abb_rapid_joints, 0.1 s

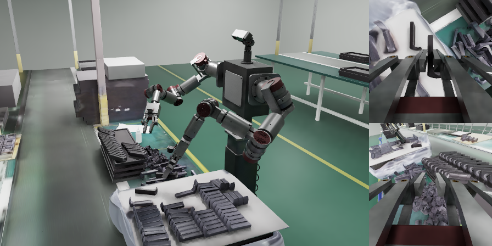R joints 139 -65 -105 -77 69 66 -27, 523 -78 186, 42 77 -49, 85 -52 -8, 23. L joints 29 46 -51 -86 -62 86 -13, 561 410 167, 41 -24 -88, -51 -86 0, 12. Camera 930 1680 888, -32 -88 -34, -94 34 0
T_ROB_R: MoveAbsJ [138.8,-65.0,-105.3,-77.3,69.2,66.2,-26.9], vmax, fine, tool0;
T_ROB_R: g_MoveTo 22.8;
T_ROB_L: MoveAbsJ [28.8,46.0,-50.6,-86.4,-61.8,85.8,-12.6], vmax, fine, tool0;
T_ROB_L: g_MoveTo 11.8;

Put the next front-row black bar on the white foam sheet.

T_ROB_R: MoveAbsJ [138.8,-61.4,-104.2,-76.2,70.3,68.2,-27.7], vmax, fine, tool0;
T_ROB_R: g_MoveTo 24.4;
T_ROB_L: MoveAbsJ [32.8,46.2,-50.5,-85.0,-60.3,81.8,-11.2], vmax, fine, tool0;
T_ROB_L: g_MoveTo 0.0;
